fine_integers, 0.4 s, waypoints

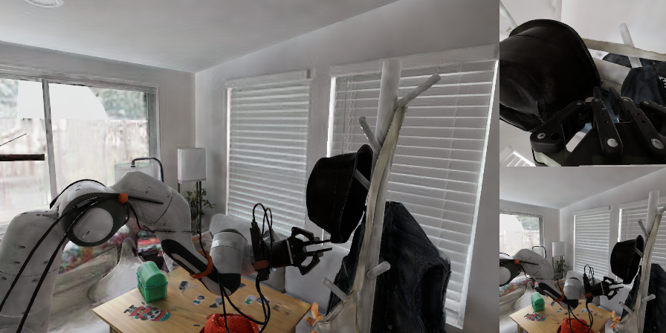R 630 -363 339, 24 -89 39, -16 -43 -89, 17. Camera -58 -730 650, 72 68 -14, 69 -72 3
62985,-36290,33938,4486,-16696,26149,1749

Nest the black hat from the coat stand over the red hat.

64176,-38588,34375,4851,-16780,25967,1790
